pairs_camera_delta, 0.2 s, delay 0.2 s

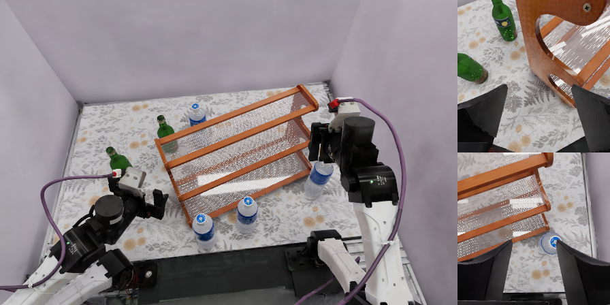R 253 -26 765, -6 -45 89, 100 -8 3, 60. L -225 108 811, 31 -57 76, 95 27 -19, 92. Camera 953, -2 -54 -84

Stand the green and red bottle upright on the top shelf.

R: position x=+0 y=+0 z=+0 grip=-1 | L: position x=-54 y=-10 z=+63 rotation rx=+1.3 ry=-12.7 rz=-20.3 grip=-1
